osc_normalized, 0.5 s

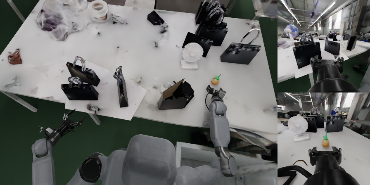R 739 -480 77, 85 -13 -51, -13 -99 2, 83. L 297 450 175, 89 -36 -29, -37 -93 1, 88. Camera -3 -5 1269, 43 8 -90, 19 -98 0

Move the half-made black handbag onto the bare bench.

[-0.525, 0.198, 0.528, -0.047, 0.283, 0.640, -0.91, 0.000, 0.000, 0.000, 0.000, 0.000, 0.000, -1.00]
